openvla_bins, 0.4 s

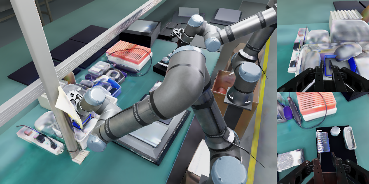R 250 -237 1450, -25 54 80, 69 -48 54, 36. L -334 137 1097, -53 39 75, 51 -57 65, 22. Camera 936, -1 -76 -66

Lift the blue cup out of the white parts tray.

128 128 128 128 128 128 106 126 133 134 128 128 128 65
